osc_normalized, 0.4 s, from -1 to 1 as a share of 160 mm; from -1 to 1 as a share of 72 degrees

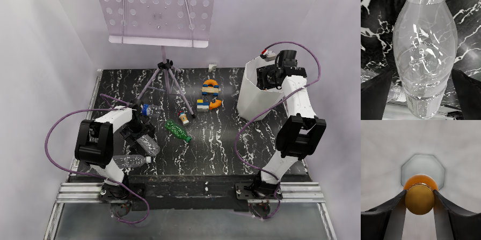R 449 -346 214, 64 15 -75, 27 -96 4, 38. L 242 227 36, -1 -2 -100, 68 -73 1, 92. Camera -182 25 950, 51 2 -86, 0 -100 -2

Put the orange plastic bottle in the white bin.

[-0.009, 0.007, -0.331, 0.012, 0.086, 0.009, 1.00, 0.002, 0.002, -0.003, -0.006, 0.003, -0.005, -1.00]
